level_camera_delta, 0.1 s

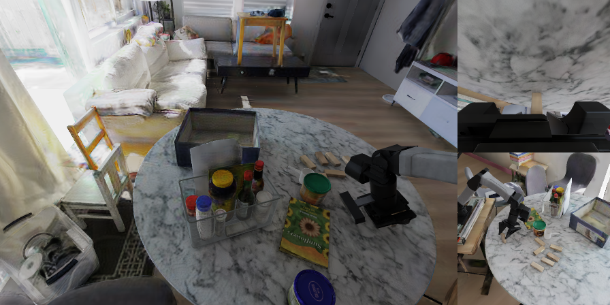R 533 529 402, 47 88 1, -7 2 100, 55. Camera 587, 3 62 78, 100 -5 0

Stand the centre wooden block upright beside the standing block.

R478462501499506517499
